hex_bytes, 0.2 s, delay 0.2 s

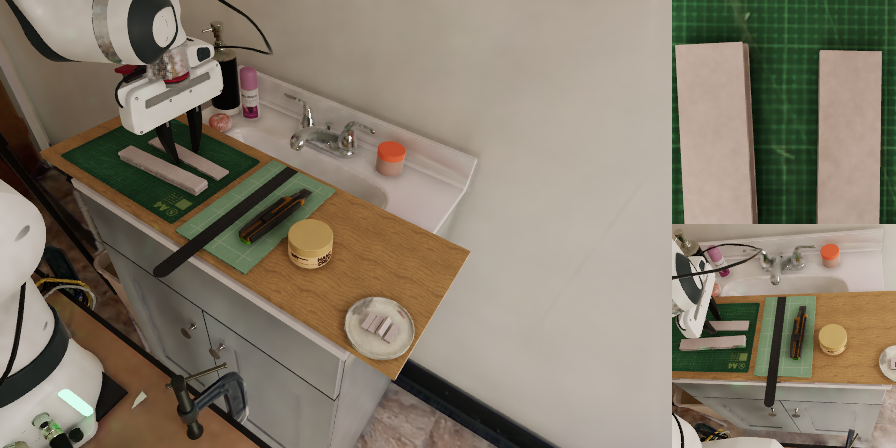R -255 497 695, 0 100 0, 55 0 84, 42. Camera 533, 5 70 72, 100 -7 0

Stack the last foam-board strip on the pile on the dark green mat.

7FF8028068008008007BE
